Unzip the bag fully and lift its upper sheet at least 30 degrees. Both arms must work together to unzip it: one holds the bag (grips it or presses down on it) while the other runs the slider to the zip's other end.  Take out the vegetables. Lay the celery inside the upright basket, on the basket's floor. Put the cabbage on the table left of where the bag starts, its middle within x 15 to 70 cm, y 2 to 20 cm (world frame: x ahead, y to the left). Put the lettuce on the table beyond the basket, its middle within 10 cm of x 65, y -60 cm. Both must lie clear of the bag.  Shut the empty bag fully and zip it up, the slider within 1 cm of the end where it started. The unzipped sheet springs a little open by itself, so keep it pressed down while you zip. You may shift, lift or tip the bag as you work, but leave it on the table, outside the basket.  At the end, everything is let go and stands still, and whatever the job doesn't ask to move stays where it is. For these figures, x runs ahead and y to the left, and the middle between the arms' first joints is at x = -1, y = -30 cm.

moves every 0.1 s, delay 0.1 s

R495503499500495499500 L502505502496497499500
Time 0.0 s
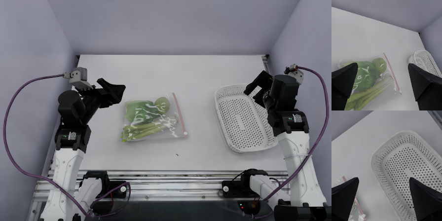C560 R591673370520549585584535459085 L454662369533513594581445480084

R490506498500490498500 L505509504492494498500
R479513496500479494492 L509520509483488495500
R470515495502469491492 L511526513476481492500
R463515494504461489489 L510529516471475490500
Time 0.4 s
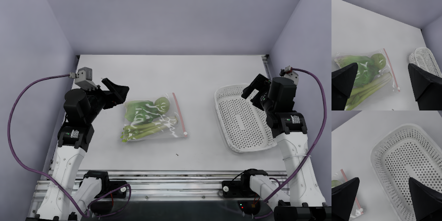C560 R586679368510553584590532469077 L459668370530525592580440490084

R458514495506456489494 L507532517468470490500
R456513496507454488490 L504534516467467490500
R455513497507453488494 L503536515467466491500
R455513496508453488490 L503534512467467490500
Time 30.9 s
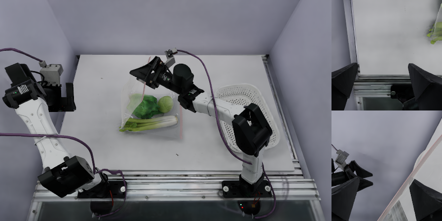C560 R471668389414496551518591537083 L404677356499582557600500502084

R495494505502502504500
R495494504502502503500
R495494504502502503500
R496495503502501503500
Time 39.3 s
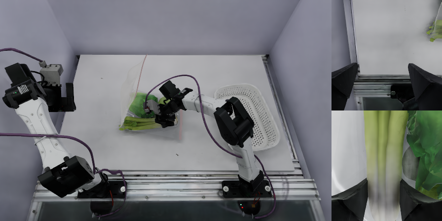C560 R497741370444583494488499599046 L404677356499582557600500502084

R504501497
R504501497
R504501497
R506495496
R507489495
R510480495
R511471495
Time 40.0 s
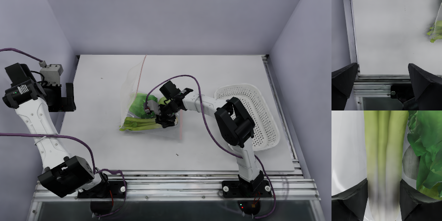C560 R498740369445583493487500599046 L404677356499582557600500502084

R511465497
R509461501
R511455505504501503490
R514449508504501504490
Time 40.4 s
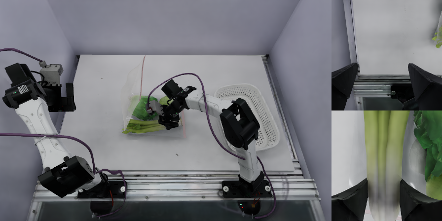C560 R503735365449585489487505599046 L404677356499582557600500502084

R522442512505501504490
R528435514505501505490
R527435516506500506490
R524437514505500507490
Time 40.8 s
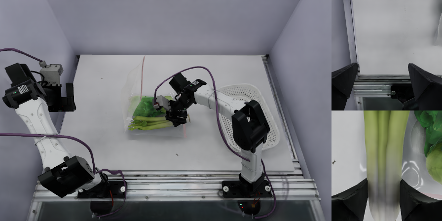C560 R512724365450586489488506599045 L404677356499582557600500502084

R515450510505499506490
R508461507504498506490
R500472506504498505490
R495477508504499506490
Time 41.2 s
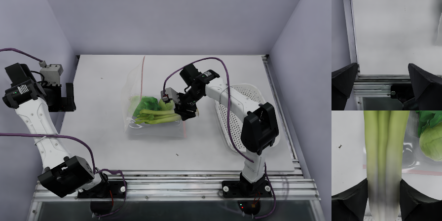C560 R519714366450586489488505599045 L404677356499582557600500502084

R492478511505500507490
R491478513506500507490
R491478514506501507490
R490478514506501507490
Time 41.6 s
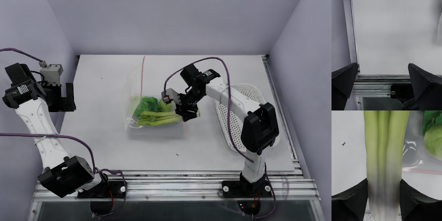C560 R520713365451586488487507599045 L404677356499582557600500502084

R491481512505501507490
R494488508504501505490
R496494504502500503490
R497497504
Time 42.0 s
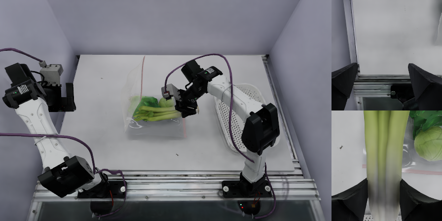C560 R519709368447584491487502599045 L404677356499582557600500502084

R498499503
R499500502
hold
R500502501
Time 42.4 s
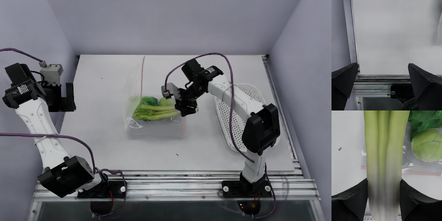C560 R518708368445583492487501599045 L404677356499582557600500502084

R500502500
hold
hold
R501502500
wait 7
R507501499500503500490 L504493502501500501500
R513501498500507500490 L508487504502501502500
R533501496500516500490 L519470510505502504500
R550499491500524499490 L528452516508503505500
R567494490501533499490 L540440520511504507500
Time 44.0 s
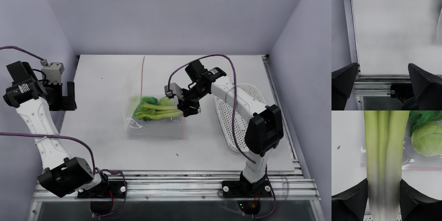C560 R523709368445583495494502600045 L406674357499581558600502500084

R576492493502539499490 L545439520511503507500
R580495493501542499490 L553452516509503505500
R583500493500543499490 L556462515508504504500
R583504492499543498490 L562477512507506503500
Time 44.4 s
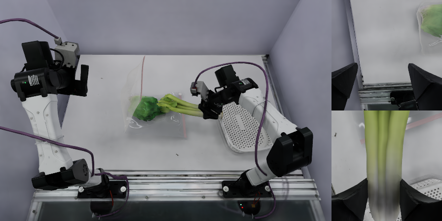C560 R550705364447582520535500594045 L425654365501573569599511488084

R583505491498543498490 L566485512507507503500
R582505490497543498490 L570491513508508503500
R582506488497542498490 L572491517510508502500
R578507486496540499490 L573491522512508501500
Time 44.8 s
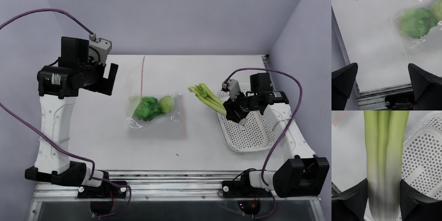C560 R573703363458582540568499573045 L447653367509571569595514473084

R573509485495537499490 L574492524512508501500
R557512485495531500490 L576491525513508501500
R544516486495526500490 L578489525513509500500
R526529488495516500490 L576488524515509499500
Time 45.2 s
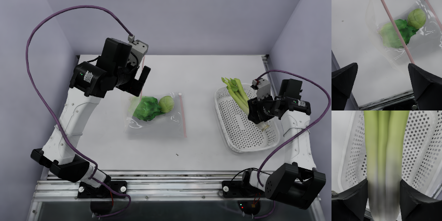C560 R597704359477582553592499540045 L475656371519569570588520457084

R516536493496509499490 L573487524516510497500
R509536497497505499490 L564494522515511497500
R506530499499503498490 L558501522515512497500
R506520502500503498490 L547514522509512507500
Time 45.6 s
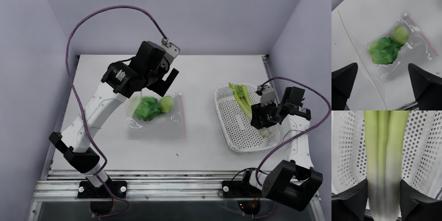C560 R600712357479583552594502535045 L495658376528563572581524447084

R506514502500503498490 L541527521503511516500
R505509501499503498490 L531540521499510525500
R504509499499503498490 L520550517495509530500
R503510498498502499490 L503560511493509534500
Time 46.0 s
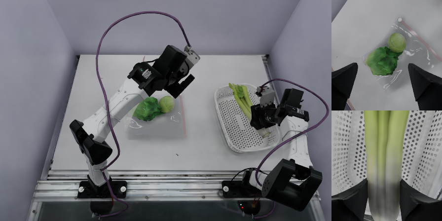C560 R600713358480582553594500535045 L506670382525569568571535439084

R503510497497502499490 L493562510493509534500
R503509497497502499490 L489565510493509535500
R502506498 L487571510492510536500
R501505498 L489573510491509536500
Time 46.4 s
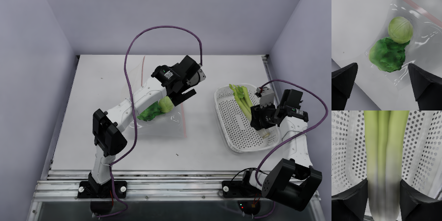C560 R601714358482583553594499533045 L505695385503582557549548428084

R500503499 L490573508491509535500
L496560505495507524500
L502548502499505515500
L506529500503504506500
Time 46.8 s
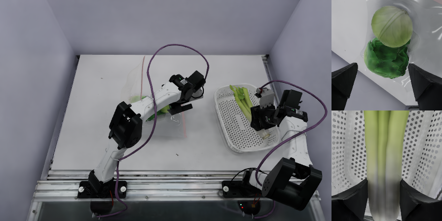C560 R601715357483584552595500532045 L503717387484587547531550419084

L510516503506503502500
L509507504506502500500
L507500504505501501500
L505498503504501501500
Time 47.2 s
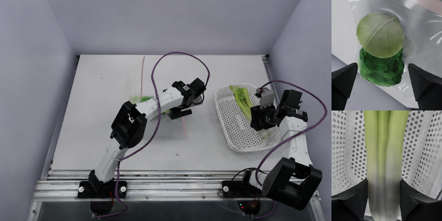C560 R601715357483584552595500532045 L504724387483586548529551419084

L504497501504501502500
L504497501504501502500
L503497501503501502500
L503498500503501502500
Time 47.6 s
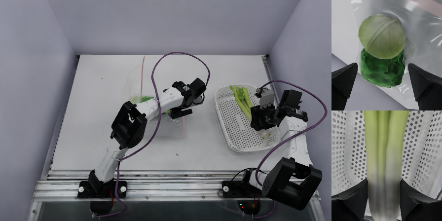C560 R601715357483584552595500532045 L504723387483585549528552420084

hold
hold
hold
hold
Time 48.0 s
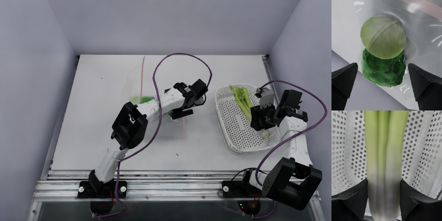C560 R601715357483584552595500532045 L505723387482584551527555421084

hold
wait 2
R500508500 L496507503
R500517500 L493514506
R500533500 L491523511
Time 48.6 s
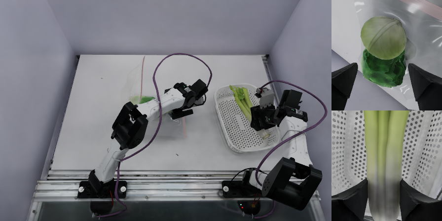C560 R601716357483584552595500532045 L505724387482584552526555420084

R500545501 L491527515
R501549504 L491529521
R502547507504500499490 L491531524
R504535510506500498490 L493526521
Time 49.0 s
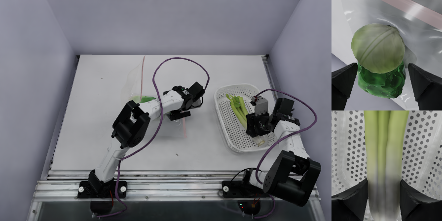C560 R600730355481586548595503532045 L502732390481584551525555420084

R504525512507500498490 L496521517
R505516513506500498490 L499512511
R504514511506500498490 L500507506
R502510508504500499524 L499505502
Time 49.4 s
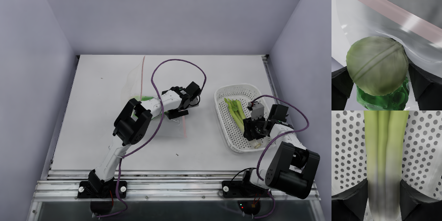C560 R601739356482585550595502532045 L501737395481583553526556421084

R501506505503500499524 L498505501
R501501504502500500522 L497505500497500498500
R500502501 L497504500497500498500
R499503499 L497504500497500499500
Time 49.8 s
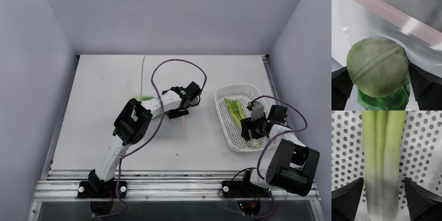C560 R601741358483584552595500532068 L501737395482583553525556421084

R499503499 L499503499
R499502499 L501502498
R499502498 L502502497499500499460
R498501498 L501502498499500499460
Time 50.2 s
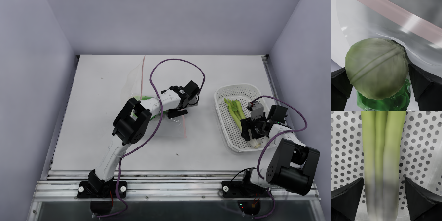C560 R601741358482584552595500532068 L501738396482583552526555421079

R499501499 L501501497499500500460
L501502497499500500460
L501502497499500500460
L501501497499500500460
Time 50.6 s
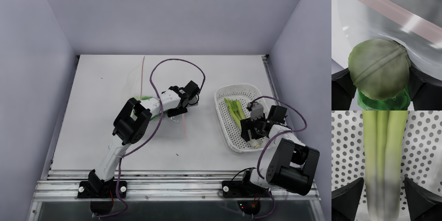C560 R601741357482584552595500533068 L501738396482583552526555421071

L501501497
L500502497
R500492500 L500502498
R500483500 L499502498
R500465500 L500501498
R501445502 L499501498
R502424505503500499509 L500493497
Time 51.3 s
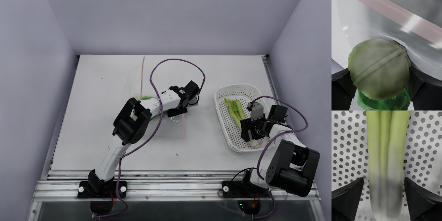C560 R601738356481584550595502532068 L501738396482583552526555421071

R501416501501500499509 L499486497
R498425493498500501512 L500470495
R496437488495500502506 L500456494
R494458484494500502506 L501441492
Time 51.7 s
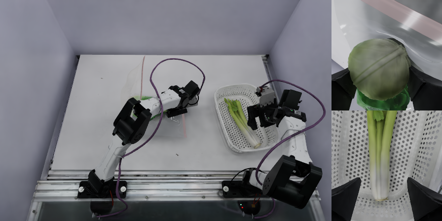C560 R602712361483581556594497533081 L500737394481586548526551418071

R495470485494500502500 L502429492504499498490
R496483487495500501500 L504429495507500497490
R497488490497500501500 L504433498509500497490
R499491494 L502445502509500497490
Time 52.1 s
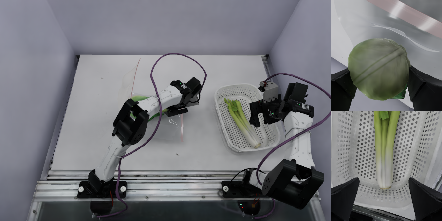C560 R601706358482583552595500533083 L500727390480588544525548416071

R500491497 L501457505509499497490
R501491499 L501465507509499498490
R501490500 L502467509510500497490
R501491500 L503466510510500497490
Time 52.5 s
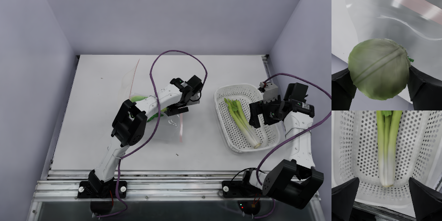C560 R601706357481584551595501533083 L500725388479588543525547416071

R501494500 L503466511511500496490
R501496499 L503468511510500497490
R501498499 L502473509509500498490
R501498500 L502483508507500499490
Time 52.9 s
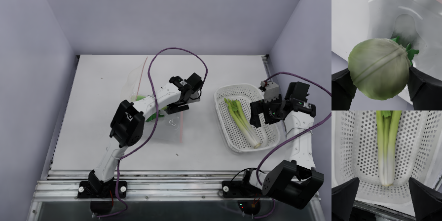C560 R601704357481584551595501532083 L500719390482586547527550418071

L500497504503500501490
L500505502
L500507501
L500508501
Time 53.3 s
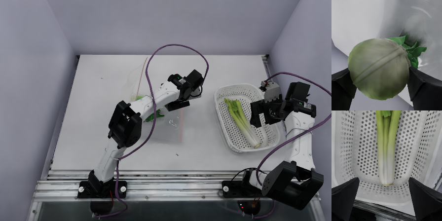C560 R601704357482584552595501532083 L501714391483584552528554421071

L500508500
L500508500
L499508499
L499508499
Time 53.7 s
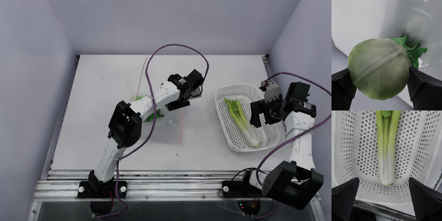C560 R601704357482584552595501532083 L501714391483584552528555421071

L499508499
L499507498
L499507498
L499506498
L499504499
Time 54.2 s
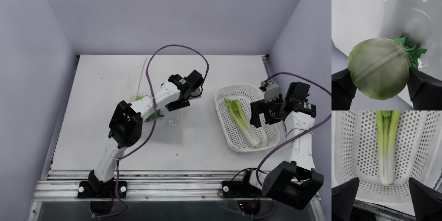C560 R601704357482584552595501532083 L501716391482584552528555421071

hold
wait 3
R493500502499501502500 L500493498501500497490
R486500503498502504500 L501485496501499495490
R466501507494504511500 L503464491504497487490
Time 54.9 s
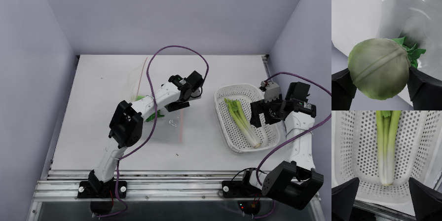C560 R601704357482584552595501532083 L501717391482584551527554420071

R447502509491506518500 L506440486507496479490
R429503512486509525500 L508415480510493470490
R420506513483512530500 L509397475513492464490
R415505515481514533500 L510393472513491462490
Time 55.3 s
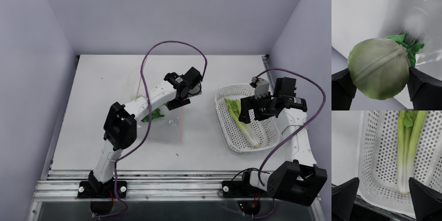C560 R586704360470583546593516532083 L501706389491583554537554424071

R413504516481516534500 L511397471511491461490
R412501517481516535500 L507406472510491461490
R411500518481516535500 L501413473509492462490
R411501518480516535500 L489423473509491463490
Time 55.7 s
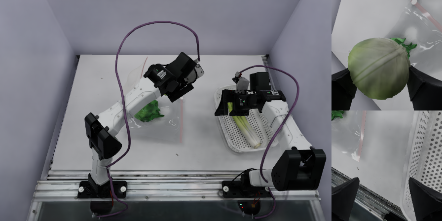C560 R557704365446576536584551518083 L503675381515574566562545436071

R410504517479515535500 L481427475509491463490
R411506516478515535500 L468438479506487471490
R412506516478514535500 L459448483502484478490
R423511516481513531500 L445463489499481484490
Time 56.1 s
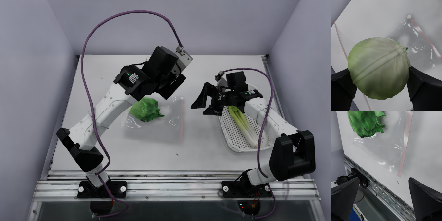C560 R530705370428562531565576499083 L495657374525563573578532446070

R433516516483512528500 L433476489495481489490
R450527514488510520500 L420484485495480490490
R461535513493507513500 L414485482495481490490
R472541510496505508500 L414488480496482490490
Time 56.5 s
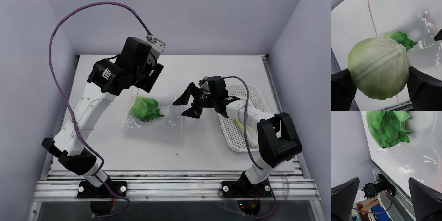C560 R514711374419551529549586485083 L475653374514566574588526461070

R478545509499504504500 L417492482495483491490
R486539505499504502500 L423498484495485492490
R490532503500504501500 L427502485494487493490
R494520500500504500500 L435511486494489493490
